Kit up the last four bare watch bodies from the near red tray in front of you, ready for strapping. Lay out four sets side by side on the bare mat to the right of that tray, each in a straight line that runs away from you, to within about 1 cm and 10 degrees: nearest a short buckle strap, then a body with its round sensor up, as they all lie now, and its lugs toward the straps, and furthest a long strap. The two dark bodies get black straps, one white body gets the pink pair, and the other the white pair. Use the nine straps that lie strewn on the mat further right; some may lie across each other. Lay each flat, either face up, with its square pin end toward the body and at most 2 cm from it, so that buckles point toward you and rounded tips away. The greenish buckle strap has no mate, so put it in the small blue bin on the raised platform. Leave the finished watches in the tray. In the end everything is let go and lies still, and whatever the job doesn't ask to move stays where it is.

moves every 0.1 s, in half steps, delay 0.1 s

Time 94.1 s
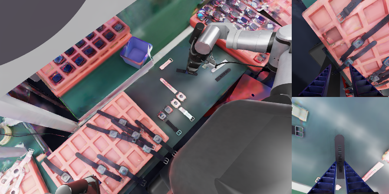C570 R558709362500600500481500402018e607605326 L458677219500600500473500596044e445620157

R469498475500460500490
R469498475500462500490
R469498478500462500490
R469500475500460500490
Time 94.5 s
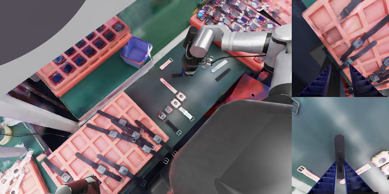C570 R552709357500600500510500400018e605606327 L458677219500600500473500596044e445620157

R469500475500460500490
R469498475500460500490
R469498478500460500490
R469498475500460500490
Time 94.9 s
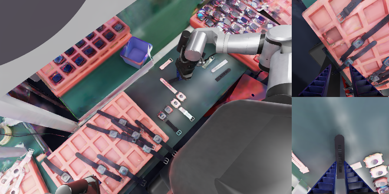C570 R546709352501600500538500408018e602607328 L458677219500600500473500596044e445620157

R469498475500462500490
R469498475500462500490
R470498476500460500490
R470498476500460500490
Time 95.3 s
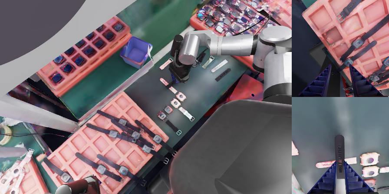C570 R540709346501600500563500422018e598609329 L458677219500600500473500596044e445620157

R469498478501462501490
R469498475501460501490
R470498473500460500490
R469498475500460500490
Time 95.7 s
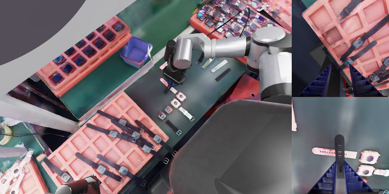C570 R534709341500600500583500444018e594611329 L458677219500600500473500596044e445620157

R469498478500460500490
R470500476500460500490
R469500478500462500490
R470498476500462500490
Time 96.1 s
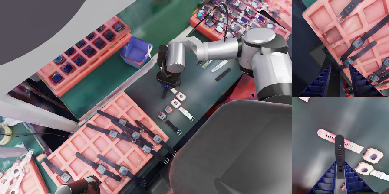C570 R528709336500600500596500471018e588613330 L458677219500600500473500596044e445620157

R470498479500462500490
R472498478500460500490
R470498479500460500490
R470498479501462501490
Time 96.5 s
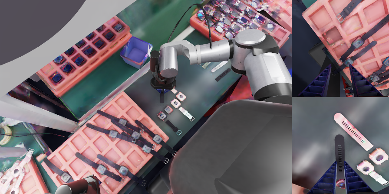C570 R522709330500600499600500499018e582614330 L458677219500600500473500596044e445620157

R470498479503462500490
R472498475501460499490
R469498475500460500490
R470500479500462500490
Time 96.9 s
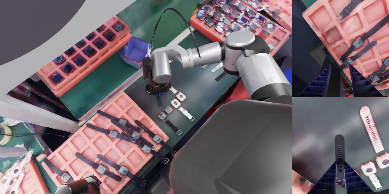C570 R516709325500600500596500528018e575616330 L458677219500600500473500596044e445620157

R470500479500462500490
R470504479500462500490
R472506480503462500490
R472514480503462500490
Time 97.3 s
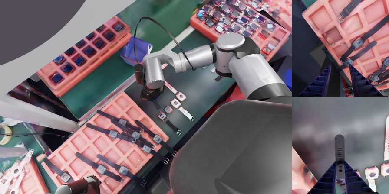C570 R510709320500600500584500554018e568617328 L458677219500600500473500596044e445620157

R473520479500462500490
R484526488500478500490
R493526499500494500490
R497520503
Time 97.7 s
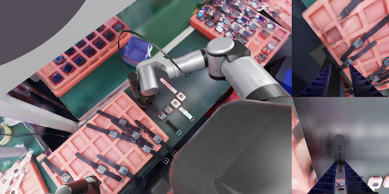C570 R506714316500600500571500570018e563619326 L458677219500600500473500596044e445620157

R501514501
R501506501500498500516
R501504501500498500515
R499502501500500500512
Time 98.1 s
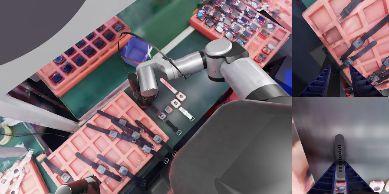C570 R506716316500600500570500571025e562620326 L458677219500600500473500596044e445620157

hold
hold
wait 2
R500488500
R500476500
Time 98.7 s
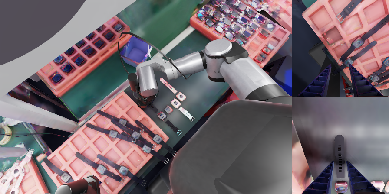C570 R506716316500600500570500571032e562620326 L458677219500600500473500596044e445620157

R499462501
R496454502
R496470502
R496490502
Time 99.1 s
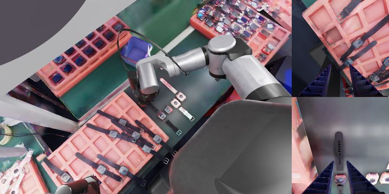C570 R506710316500600500570500571032e563617327 L458677219500600500473500596044e445620157

R500498500
hold
R522498509501512501500
R545498519501522501500
R559500523500524500500
